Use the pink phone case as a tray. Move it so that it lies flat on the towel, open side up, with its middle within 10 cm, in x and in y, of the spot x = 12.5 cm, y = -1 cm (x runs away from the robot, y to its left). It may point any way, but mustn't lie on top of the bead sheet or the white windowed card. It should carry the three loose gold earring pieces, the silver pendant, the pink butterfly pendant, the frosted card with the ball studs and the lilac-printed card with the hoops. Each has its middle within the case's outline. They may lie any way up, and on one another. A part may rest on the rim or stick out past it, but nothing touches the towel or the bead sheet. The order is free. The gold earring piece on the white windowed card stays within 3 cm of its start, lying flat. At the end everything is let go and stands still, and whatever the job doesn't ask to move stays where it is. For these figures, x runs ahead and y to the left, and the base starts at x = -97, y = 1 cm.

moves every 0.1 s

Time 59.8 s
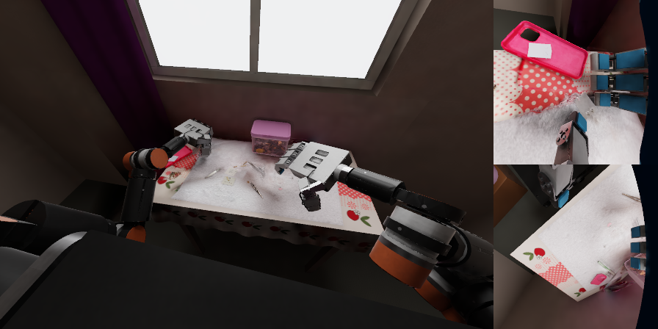C546 R544610328546589500506497400141e615600274 L443634402473596501481494598017e407627296 E512546

L500496500
L500491500
L500488500
L500485500
L500483500
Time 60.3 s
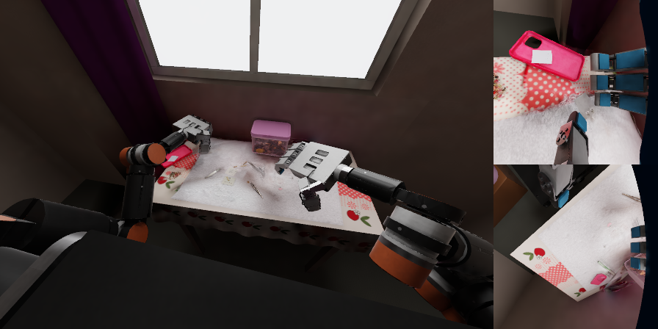C546 R544610328546589500506497400141e615600274 L443628402473596501481494598017e408625298 E512546

L500490501
L500497501
hold
hold
L494500499500503500500
L488499499500505500500
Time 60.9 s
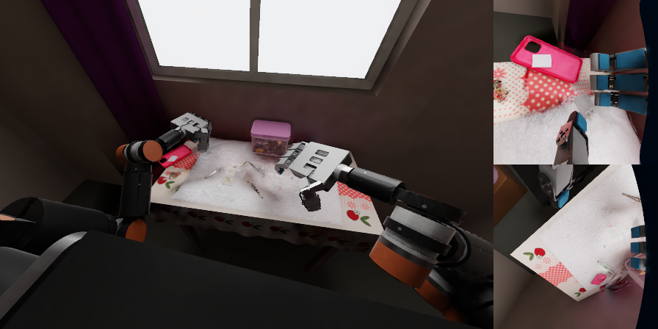C546 R544610328546589500506497400141e615600274 L442626402473596502484494599017e405625300 E512546

L485499500500505500500
L485499499500506500500
L485499499500506501500
L486500500500505501500
L487499499501505500500
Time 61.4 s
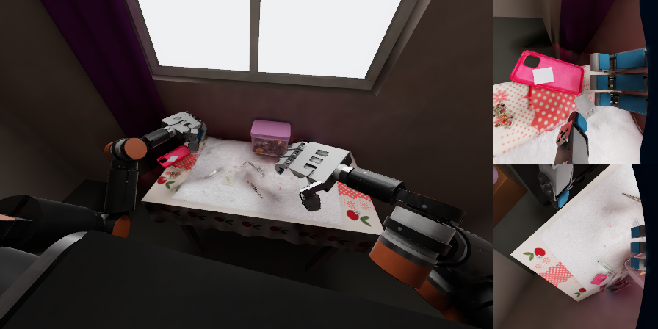C546 R544610328546589500506497400141e615600274 L435625401473596505495493600017e391625304 E512546

L486499499500505500500
L485500499500505500500
L486499499500506500500
L486500499500506500500
L486499500500505500500
